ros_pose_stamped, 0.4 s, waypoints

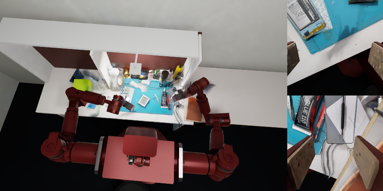R 425 -255 160, 13 6 -99, 43 -90 0, 40. L 338 134 144, 12 -6 -99, -45 -89 0, 74. Camera 35 -10 1263, 33 2 -94, 9 -100 1
right_pose: {position: {x: 0.4253, y: -0.2552, z: 0.1603}, orientation: {x: -0.973, y: -0.219, z: -0.071, w: 0.014}}
right_gripper: {position: 0.0401}
left_pose: {position: {x: 0.3376, y: 0.1344, z: 0.1444}, orientation: {x: 0.970, y: -0.232, z: 0.068, w: 0.017}}
left_gripper: {position: 0.0740}

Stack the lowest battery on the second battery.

right_pose: {position: {x: 0.4251, y: -0.2556, z: 0.1581}, orientation: {x: -0.973, y: -0.221, z: -0.070, w: 0.014}}
right_gripper: {position: 0.0400}
left_pose: {position: {x: 0.3357, y: 0.1393, z: 0.1463}, orientation: {x: 0.970, y: -0.233, z: 0.065, w: 0.016}}
